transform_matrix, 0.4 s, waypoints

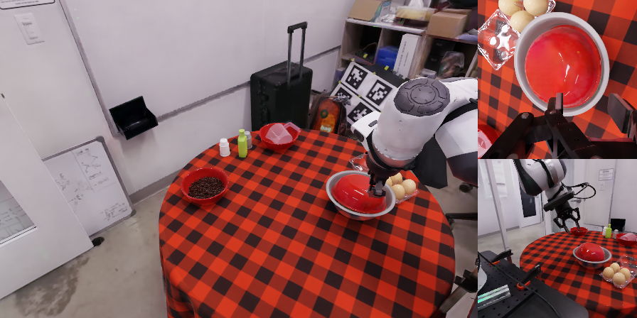R 474 -91 201, 21 -38 -90, -43 79 -44, 46. Camera 292 495 709, 60 -51 -62, -68 -74 -5
matrix: -0.878 -0.430 0.209 0.474 -0.478 0.790 -0.383 -0.091 0.000 -0.436 -0.900 0.201; gripper: 0.046

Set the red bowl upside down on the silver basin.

matrix: -0.879 -0.428 0.211 0.476 -0.477 0.790 -0.384 -0.091 -0.002 -0.438 -0.899 0.200
